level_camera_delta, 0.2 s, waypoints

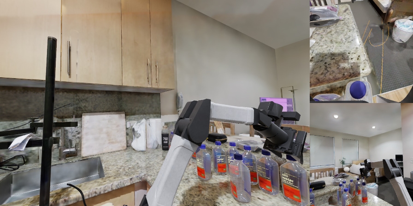R 521 205 497, 80 55 23, 27 0 -96, 59. Camera 376, 0 -6 100, 100 3 0

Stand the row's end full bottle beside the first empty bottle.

R522503509501500497499
